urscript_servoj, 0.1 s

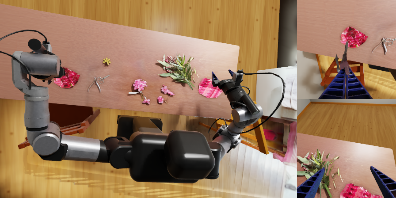R joints -18 -48 -29 -131 -60 91 -81, 438 -329 232, 78 19 -60, 24 -97 0, 103. L joints -99 104 -81 -76 96 102 86, 312 553 266, -2 18 -98, 11 -98 -19, 4. Camera 276 234 1141, -4 -17 -98, 11 -98 16
servoj([-0.3078, -0.8307, -0.4979, -2.2835, -1.0389, 1.5967, -1.4198]) # right
rq_move(0) # right
servoj([-1.7316, 1.8109, -1.4118, -1.3276, 1.6831, 1.7879, 1.5051]) # left
rq_move(244) # left

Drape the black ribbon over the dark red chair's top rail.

servoj([-1.7446, 2.0448, -1.5169, -1.2702, 1.6935, 1.7587, 1.6322]) # left
rq_move(255) # left
